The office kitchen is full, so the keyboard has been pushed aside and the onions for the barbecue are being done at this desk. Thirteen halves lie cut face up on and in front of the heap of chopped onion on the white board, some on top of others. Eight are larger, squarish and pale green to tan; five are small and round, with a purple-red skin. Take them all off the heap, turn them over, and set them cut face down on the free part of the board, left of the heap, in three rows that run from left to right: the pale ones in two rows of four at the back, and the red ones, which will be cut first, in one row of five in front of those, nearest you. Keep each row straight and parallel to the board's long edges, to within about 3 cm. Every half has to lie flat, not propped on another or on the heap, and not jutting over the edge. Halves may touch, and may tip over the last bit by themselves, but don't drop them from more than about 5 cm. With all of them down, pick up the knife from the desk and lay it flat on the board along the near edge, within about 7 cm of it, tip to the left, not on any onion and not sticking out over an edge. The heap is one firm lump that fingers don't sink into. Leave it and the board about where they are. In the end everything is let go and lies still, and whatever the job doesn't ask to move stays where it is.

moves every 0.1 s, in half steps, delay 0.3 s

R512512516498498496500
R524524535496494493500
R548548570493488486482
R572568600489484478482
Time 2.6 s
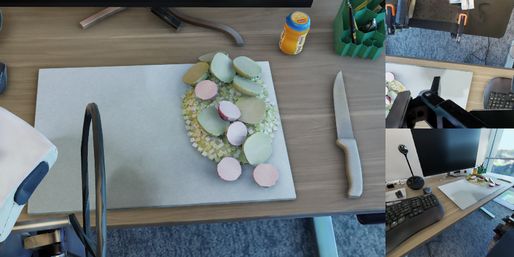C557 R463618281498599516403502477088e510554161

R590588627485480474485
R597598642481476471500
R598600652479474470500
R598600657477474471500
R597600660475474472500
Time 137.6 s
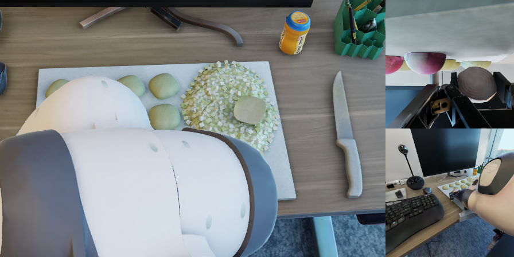C557 R442706368512538592401501513049e494581283

hold
hold
hold
R500496500501500502518
R500496500501500502518
R500496500501500502518
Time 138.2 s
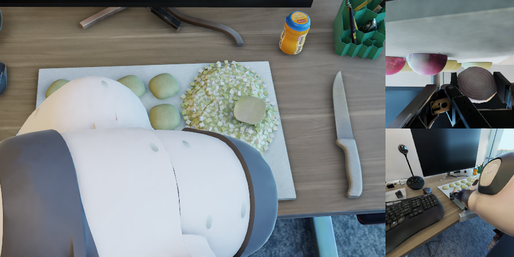C557 R442706367513538592401501513049e494581283

R500496500501500502511
R501474493500500500500e519484493
R503452487498500496500e522464482
R535422489489502470522
R568400493481504443522
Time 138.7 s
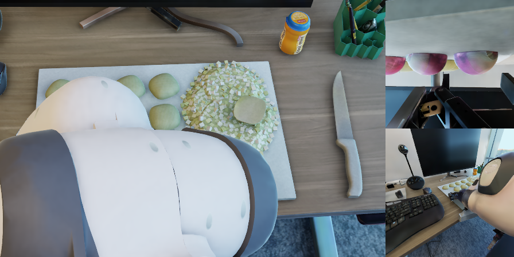C557 R442705367513538592401500513067e495579282

R602400508467502416519
R620410517457500399509
R630434527443498394500
R635458534434498394500
R635478543423498400500
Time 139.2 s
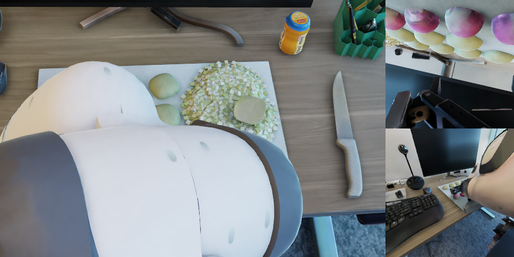C557 R454692367532541585409537516088e497571277

R630488552418498402500
R626496556413498409500
R586500547435498436500
R584510548430498439500e480544532
R594518550418500438500e481560543
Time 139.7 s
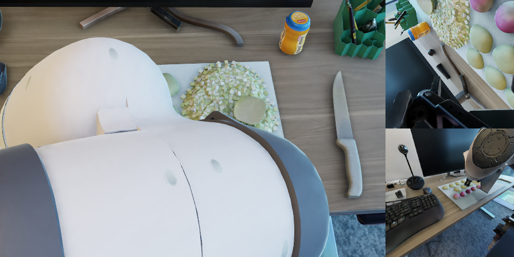C557 R482684372562545564452587486088e497566274

R615522557404502432500
R624526566395502436500
R590530556421502457500
R595536556415504459500
R600542553410506462500
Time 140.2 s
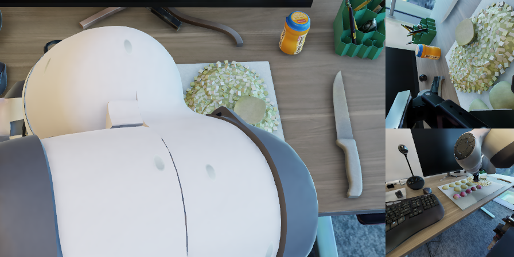C557 R503682378581543540487579440088e497572278

R615544557398508461500
R610552559407510470500
R601562555418510478500
R576570545442510486500
R557572534462508490500
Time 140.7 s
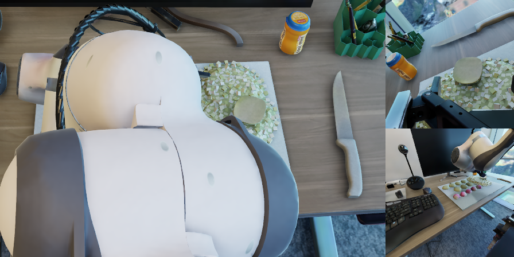C557 R524685384592537514500534406088e498587286

R530556525479506493500
R512536519488504495500
R501518515496502496500
R498508514
R501504511
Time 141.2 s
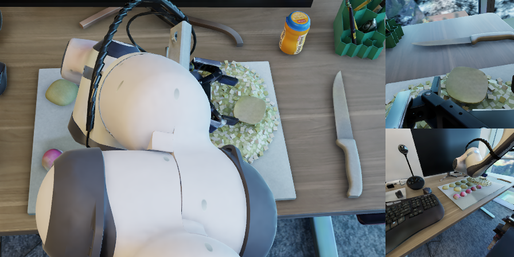C557 R535695388594535501498508400088e498604291

R502506508
R504508507
R503508505
R502504504
hold
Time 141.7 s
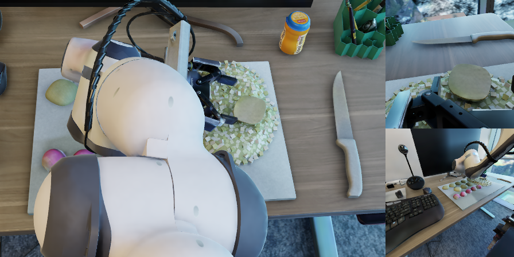C557 R535695390594534500498507400088e496608292

hold
R500496500
hold
hold
hold
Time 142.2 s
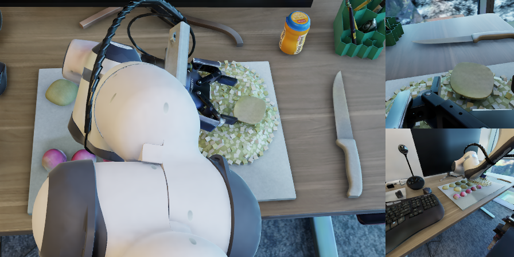C557 R535696390594533500497508400088e496611292

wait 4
R514508497
R530520497
R541528497
R547534501
R543536506
R536534509
R526530512504496503500
R521526514504494503500
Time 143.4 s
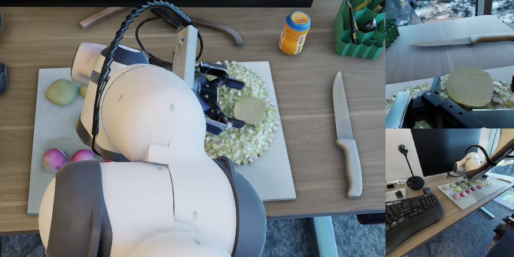C557 R540699388595532498495506400088e497611292

R514520515505494502500
R511516517505494502500
R508514516505494502500
R506512517505494502500
R506512517505494502500
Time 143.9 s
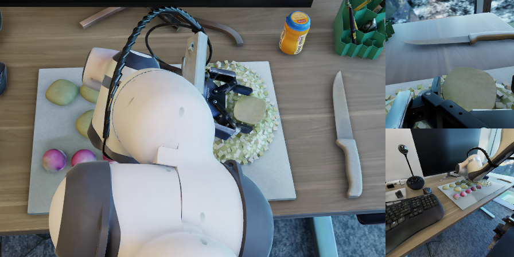C557 R543701388595532497495505400088e499613292

R506512517505494502500
R506510513504496500460
R505508506504498500460
R502504504503500501460
R499502503503500501460
R493484499503500501460
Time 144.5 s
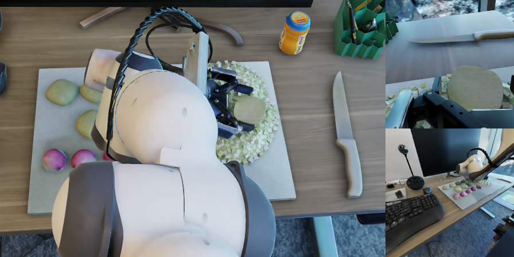C557 R544702390594533500498507400075e500613292

R488470499505500502460
R460454500526498507460
R432438498544496512490
R392434493570494524490
R366434486587492531490
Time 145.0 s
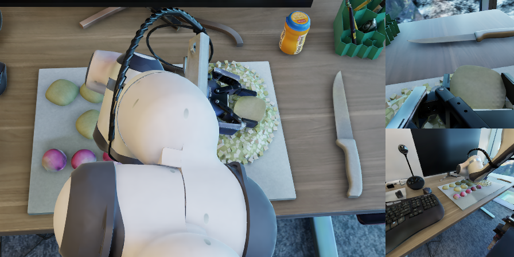C557 R543702391594534502498512401067e500610292

R351442478597492539490
R349450470601494546490e483346448
R352460466600498553490e482362446
R355462465598500559490
R359466467595504565490
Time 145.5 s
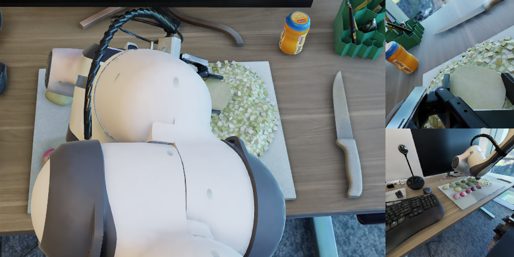C557 R518696395585545527493561421067e498595289

R358470470593506570490
R357474473587506577490
R356478475583508582490
R356482480575508588490
R355486482570508592490
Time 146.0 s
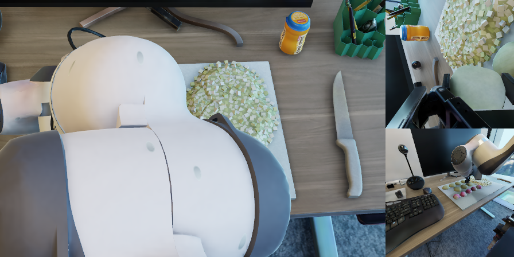C557 R489695393564552557457585470067e495581283

R355490487561508597490
R359496490556508600490e486492494
R373504491546506593490e489504501
R388512495538506586490
R412524499527504569490
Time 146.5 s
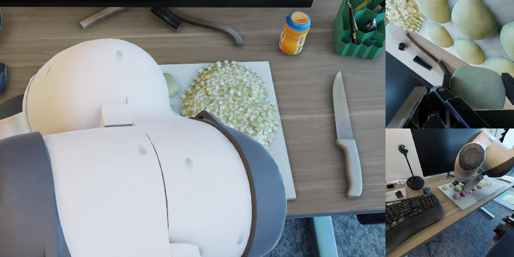C557 R460697391534552578413549505067e494578282

R434532502519504556490
R461532506511502537490
R478530511507502523490
R490520516505502511490
R497514517504502504490
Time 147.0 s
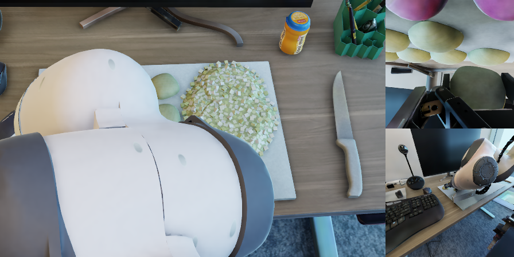C557 R443702389513549586401506512067e493581283

R497502517
R497494517
R497488517
R498486514
R498486514
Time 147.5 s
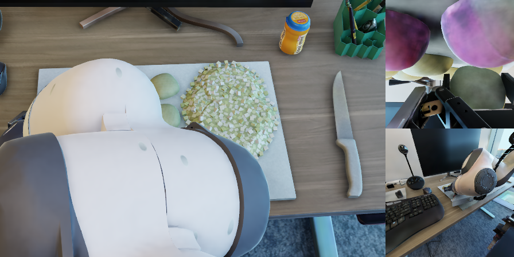C557 R443708389511549586401500513067e493585285

R497486513
R499488512
R499492507
R500496504
hold
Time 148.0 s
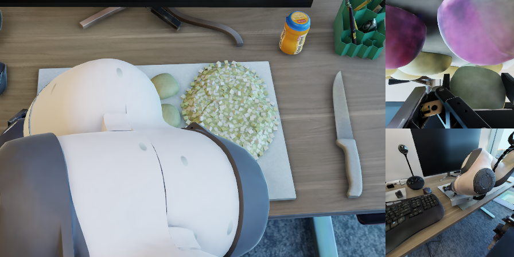C557 R442706390511548587401500513067e493586285

hold
hold
hold
hold
hold
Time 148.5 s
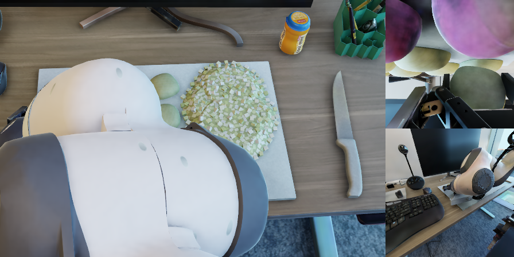C557 R442706391512547588401500513067e493586285

R500498500500500500518
R500498500500500500518
R500498500500500500518
R502498499498500501511
R505478491
R508456485
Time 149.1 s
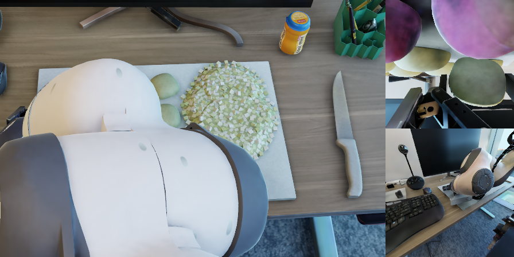C557 R442706391512547588401500513083e493585285

R549430473489498501478
R590408462480498501478
R646410452467498501481
R685418446461498502492
R706436443458498501500
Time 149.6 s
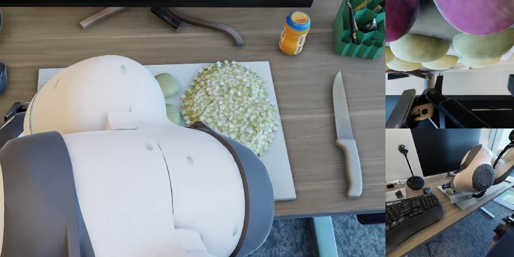C557 R444701391511548587401500512071e497581283

R711454440456500502500
R706468443456500502500
R695476448456500502500
R675480456460498504500
R652482465464498504500
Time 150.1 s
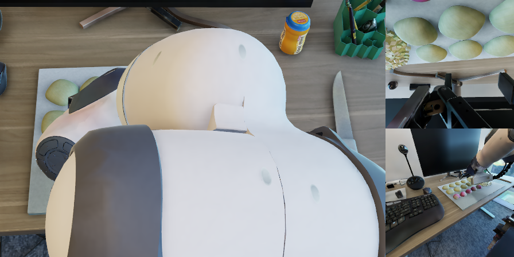C557 R481691386509568572401503510062e512567274

R599480480478498504500
R576482487484498504500
R564484486484498504500
R570486483484498504500
R561486479487498504500
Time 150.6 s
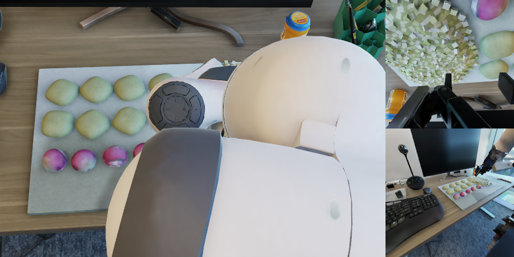C557 R511690381508583556400504508062e520564269

R581488475484498504500
R615492472477500503500
R595492475479500503500
R616496478476500505500
R637506479470498506500
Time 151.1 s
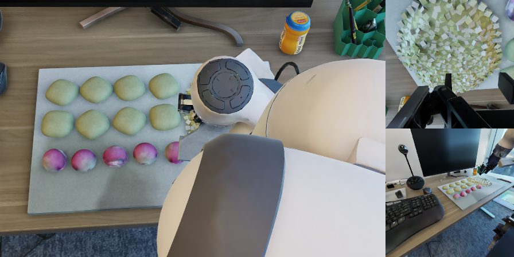C557 R525690380507588547400505506062e529564265

R663512482463498507500
R682514493464498509500e578558490
R687520499463498511500e565574510
R682528503463498511500
R673534508463498511500
